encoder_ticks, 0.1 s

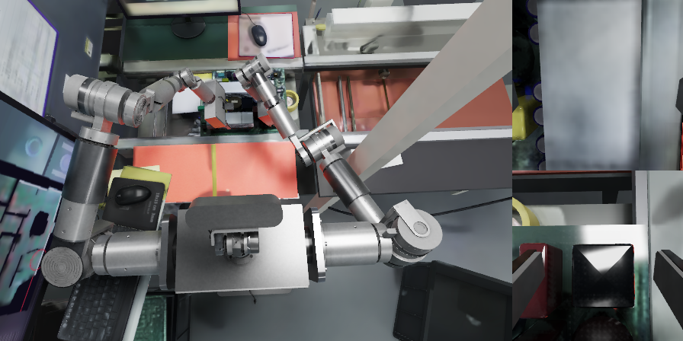R joints 165 -113 -108 -37 -16 122 109, 532 -145 191, 3 -46 -89, -100 0 -3, 57. L joints 160 -109 -86 -66 -41 -45 -76, 525 63 194, 2 -31 -95, -100 0 -2, 80. Camera -28 -38 1248, 29 0 -96, -4 -100 -1
3920,765,818,1631,1869,3437,3286,57,3866,808,1071,1300,1581,1540,1178,80

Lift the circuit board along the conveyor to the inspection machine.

3914,762,815,1637,1867,3428,3291,55,3884,834,1034,1306,1633,1565,1156,80
